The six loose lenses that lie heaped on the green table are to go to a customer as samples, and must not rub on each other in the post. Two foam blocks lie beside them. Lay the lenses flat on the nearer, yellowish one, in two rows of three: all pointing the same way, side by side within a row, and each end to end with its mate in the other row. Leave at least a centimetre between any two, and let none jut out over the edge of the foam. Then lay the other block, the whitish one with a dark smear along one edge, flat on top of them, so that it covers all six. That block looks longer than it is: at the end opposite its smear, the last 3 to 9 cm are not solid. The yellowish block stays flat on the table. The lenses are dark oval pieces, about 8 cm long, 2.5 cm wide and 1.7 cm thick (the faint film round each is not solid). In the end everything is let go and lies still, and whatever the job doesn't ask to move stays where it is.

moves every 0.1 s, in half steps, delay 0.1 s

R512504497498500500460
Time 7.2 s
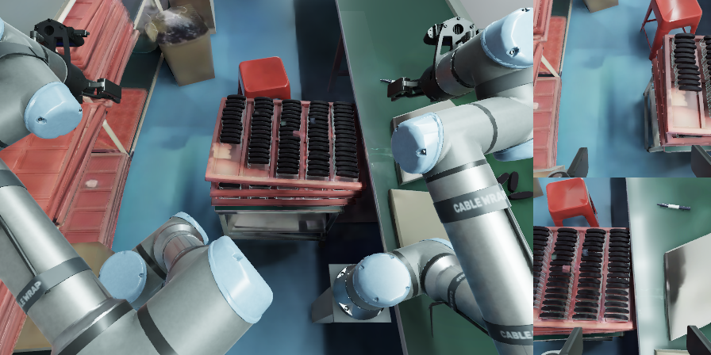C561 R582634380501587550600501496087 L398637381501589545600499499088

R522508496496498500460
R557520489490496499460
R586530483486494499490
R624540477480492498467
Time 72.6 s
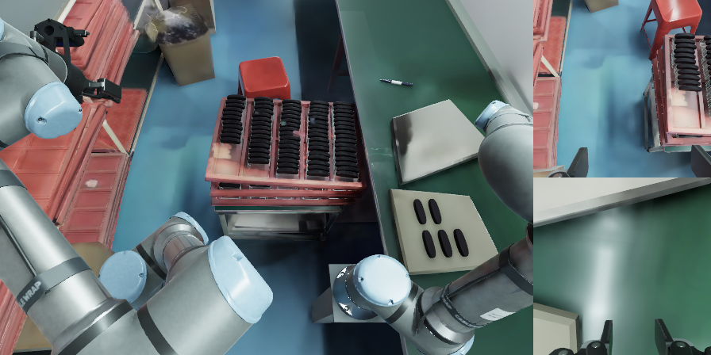C561 R687717372499600499599501516040 L398637381501589545600499499088

R633500678500488500500
R629506676500490500500
R628510672500490500500
R601532635500490500500
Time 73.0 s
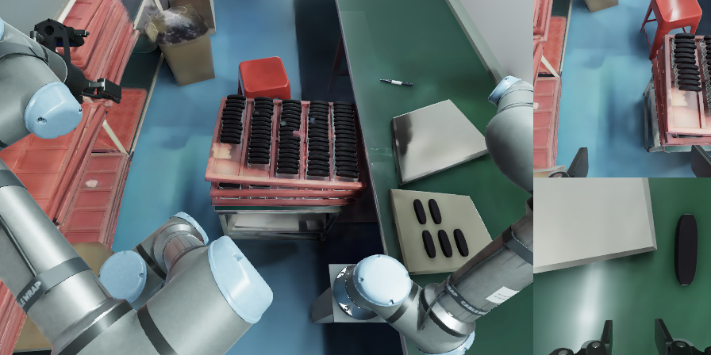C561 R703717394499600499598501520040 L398637381501589545600499499088

R576552601500490500500
R547558562500492500500
R527556536
R514544519
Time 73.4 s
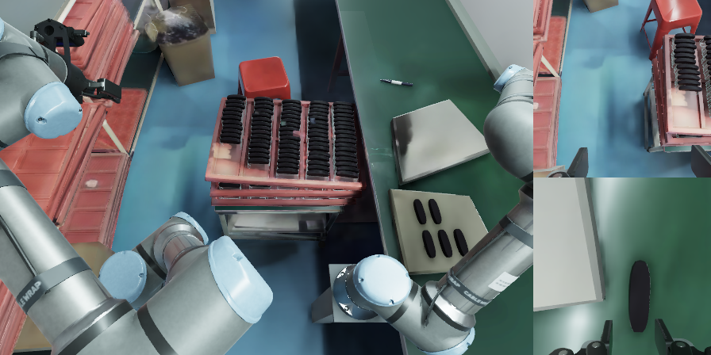C561 R711722405499600499597501524040 L398637381501589545600499499088

R507532511
R503520506
R502512502
R502506502
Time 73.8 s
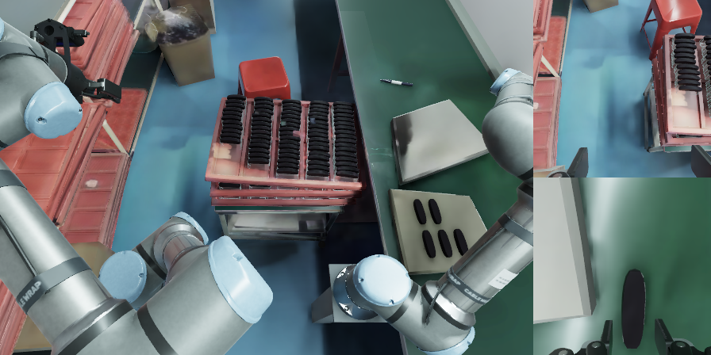C561 R712726406499600499597501525040 L398637381501589545600499499088

R502504500
hold
hold
hold
hold
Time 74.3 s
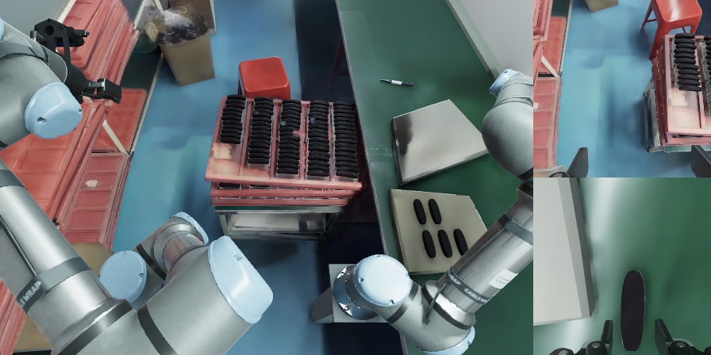C561 R712727407499600499597501525040 L398637381501589545600499499088

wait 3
R498510504500504498500
R495522508500506498500
R495530510500508500500
R493536509500506500500
R494534505
R494532503
